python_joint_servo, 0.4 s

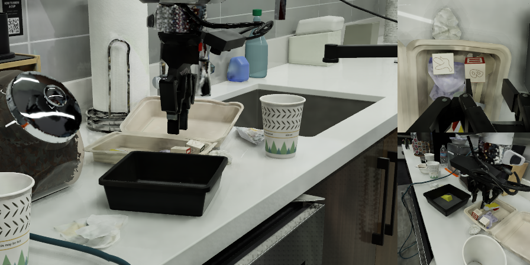R joints -39 42 -14 -74 15 115 -50, 546 497 80, -5 3 -100, -99 11 6, 42. Camera -592 232 366, 95 19 -25, 19 -98 0
arm.servo_j([-0.675, 0.734, -0.251, -1.290, 0.256, 2.006, -0.866])
arm.gripper.move(0.042)

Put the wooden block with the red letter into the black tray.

arm.servo_j([-0.678, 0.757, -0.257, -1.235, 0.230, 1.958, -0.886])
